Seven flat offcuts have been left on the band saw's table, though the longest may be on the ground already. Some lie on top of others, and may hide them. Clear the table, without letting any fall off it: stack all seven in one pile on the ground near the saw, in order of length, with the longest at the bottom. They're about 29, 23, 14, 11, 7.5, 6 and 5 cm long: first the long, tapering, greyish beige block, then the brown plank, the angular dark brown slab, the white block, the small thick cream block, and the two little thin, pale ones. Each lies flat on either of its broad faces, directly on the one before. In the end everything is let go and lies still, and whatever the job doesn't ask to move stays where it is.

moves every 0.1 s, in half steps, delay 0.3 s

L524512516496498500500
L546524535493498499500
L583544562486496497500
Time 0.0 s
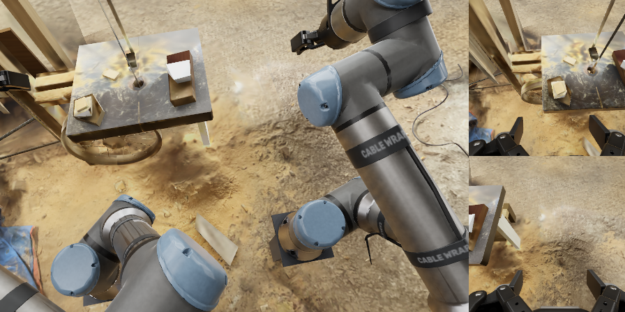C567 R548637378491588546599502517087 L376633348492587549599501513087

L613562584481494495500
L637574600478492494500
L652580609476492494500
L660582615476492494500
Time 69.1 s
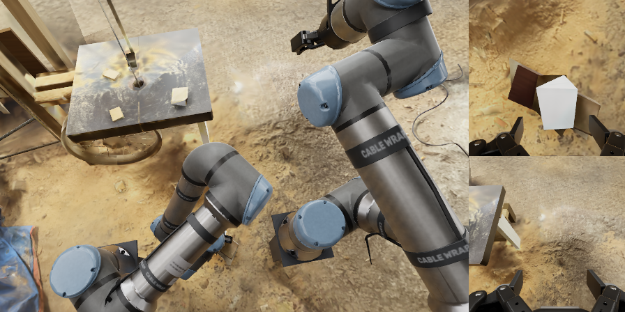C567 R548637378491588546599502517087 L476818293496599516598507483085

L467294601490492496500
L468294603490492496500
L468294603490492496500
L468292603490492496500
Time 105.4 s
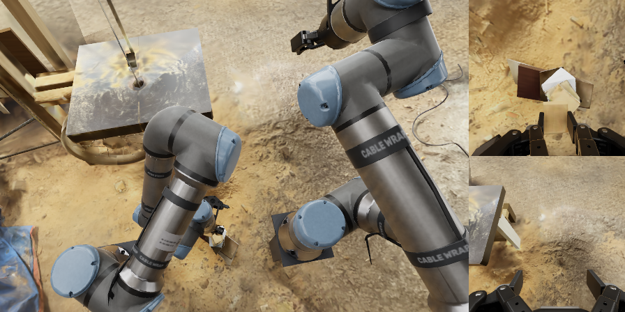C567 R548637378491588546599502517087 L471809296502600494593496464034

hold
hold
hold
L519520494
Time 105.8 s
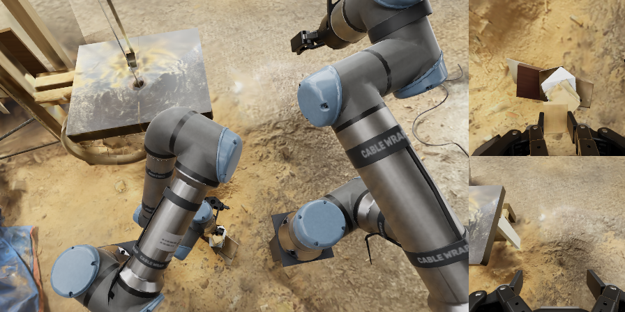C567 R548637378491588546599502517087 L471810296502600494593496463034

L540542488499502498490
L542560487
L538570487
L526564490
L516556491
L509540494
L504526499
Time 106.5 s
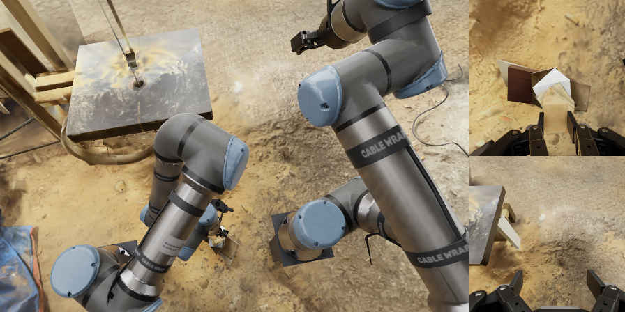C567 R548637378491588546599502517087 L476815294502600494593496463034

L502516499500500500518
L502508499500500500518
L500504500500500500518
L500502500500500500518
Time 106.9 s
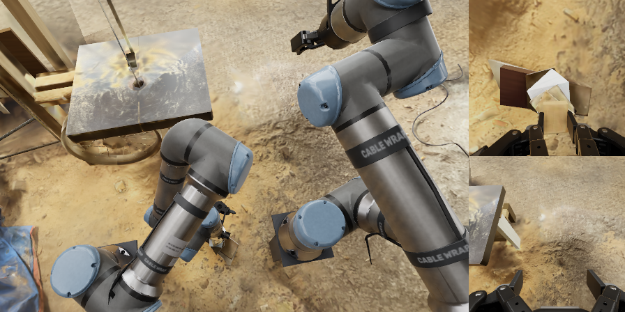C567 R548637378491588546599502517087 L477821294502600494593495462034

L500502500500500500518
L500502500500500500505
hold
hold
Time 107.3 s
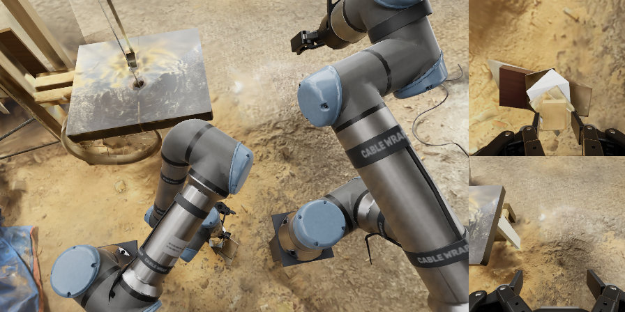C567 R548637378491588546599502517087 L477822294502600494593495462049

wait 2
L499470503
L500444504
L498414505
L498394505
L498368505500500500536
L497346503500500500536
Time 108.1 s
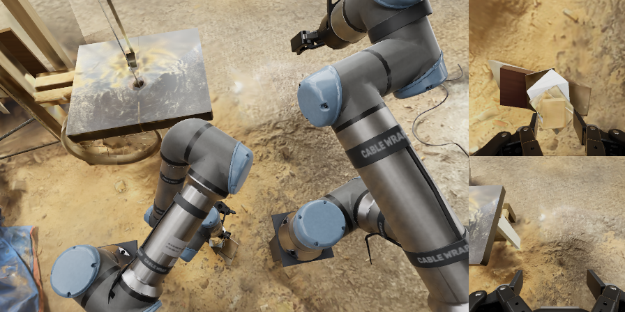C567 R548637378491588546599502517087 L477819294502600494593495462052

L497340503500500500536
L496340501500500500536
L496380500500500500529
L495418498500500500514
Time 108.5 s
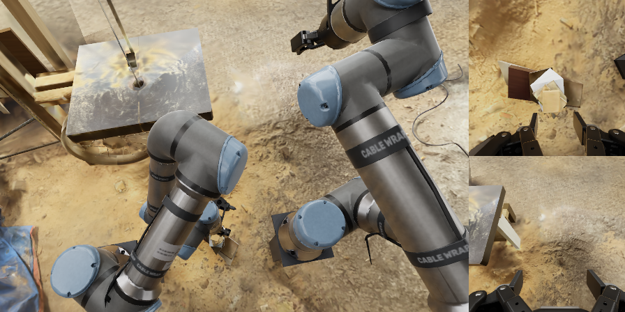C567 R548637378491588546599502517087 L477804295503600494592495462055

L497454497
L497476499
L497488499
L497494499
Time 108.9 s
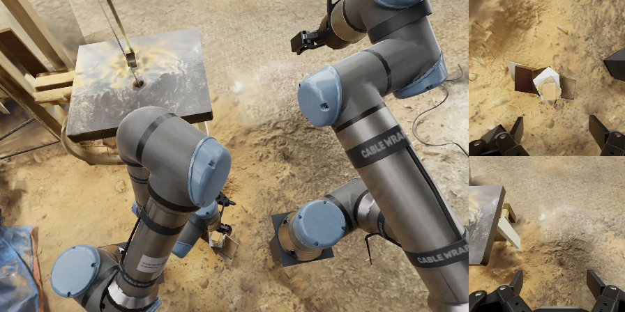C567 R548637378491588546599502517087 L477789295503600494592495462087

hold
hold
hold
hold
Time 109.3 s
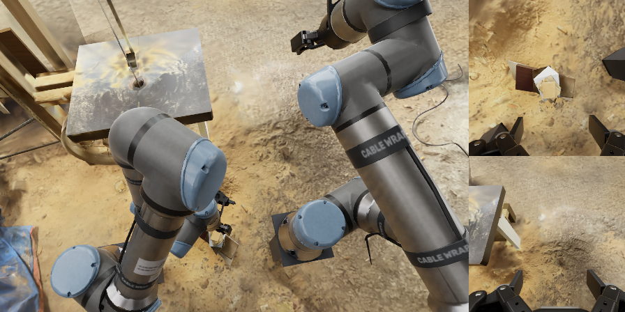C567 R548637378491588546599502517087 L477787295503600494592495462087

hold
hold
hold
hold
